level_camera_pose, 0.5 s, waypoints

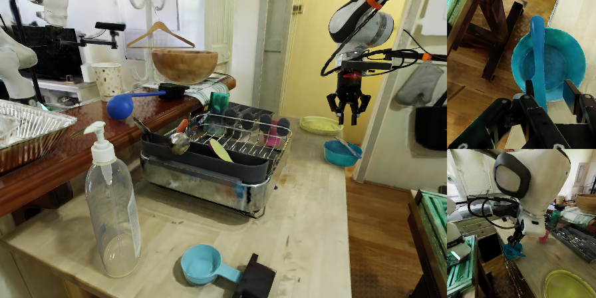R 422 271 786, -1 89 -46, -100 0 2, 35. Camera 396, 2 44 90, 100 -4 0
R606568447499589454400500502035

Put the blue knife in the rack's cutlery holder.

R606584436500589454400500500035
